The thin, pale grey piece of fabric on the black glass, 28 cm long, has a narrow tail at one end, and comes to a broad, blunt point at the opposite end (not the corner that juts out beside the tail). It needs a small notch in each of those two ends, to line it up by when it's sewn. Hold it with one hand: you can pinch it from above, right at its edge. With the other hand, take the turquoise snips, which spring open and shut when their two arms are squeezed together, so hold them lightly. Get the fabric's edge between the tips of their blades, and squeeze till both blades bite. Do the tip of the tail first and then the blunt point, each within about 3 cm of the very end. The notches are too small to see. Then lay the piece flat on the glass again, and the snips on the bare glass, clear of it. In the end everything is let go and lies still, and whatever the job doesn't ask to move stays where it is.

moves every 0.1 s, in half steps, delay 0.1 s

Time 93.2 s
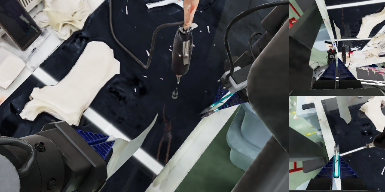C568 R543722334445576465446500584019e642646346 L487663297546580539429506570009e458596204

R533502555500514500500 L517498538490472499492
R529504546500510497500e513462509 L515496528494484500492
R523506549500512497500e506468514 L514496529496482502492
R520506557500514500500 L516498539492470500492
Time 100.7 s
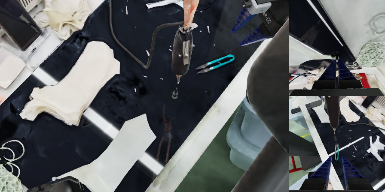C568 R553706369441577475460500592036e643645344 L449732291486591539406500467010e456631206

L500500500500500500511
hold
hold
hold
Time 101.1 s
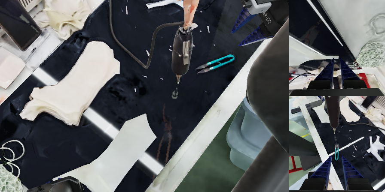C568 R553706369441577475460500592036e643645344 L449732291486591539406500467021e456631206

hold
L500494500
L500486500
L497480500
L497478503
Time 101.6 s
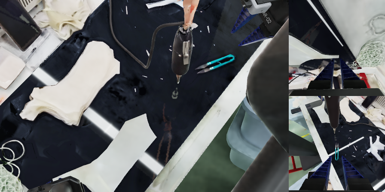C568 R553706369441577475460500592036e643645344 L450731290487591538406500467021e456630205

L507446498
L515414495
L521396498e505452469
L524396498e509454470
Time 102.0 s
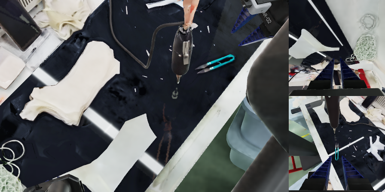C568 R553706369441577475460500592036e643645344 L451718289486591538406500467021e456623202

L515440498
L503480503
hold
hold
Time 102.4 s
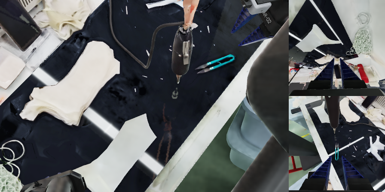C568 R553706369441577475460500592036e643645344 L454708289487591539406500467021e457618199

hold
hold
hold
hold
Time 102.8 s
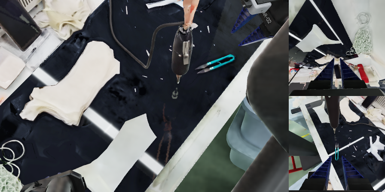C568 R553706369441577475460500592036e643645344 L454708289487591539406500467021e457618199

hold
hold
hold
hold
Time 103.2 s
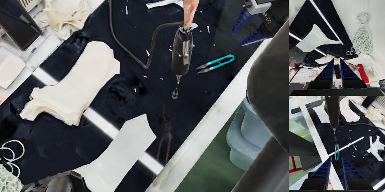C568 R553706369441577475460500592036e643645344 L454708289487591539406500467021e457618199

hold
hold
hold
hold
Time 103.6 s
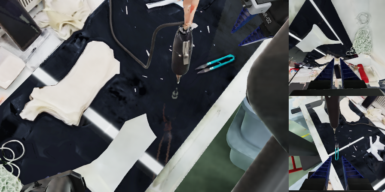C568 R553706369441577475460500592036e643645344 L454708289487591539406500467021e457618199

done
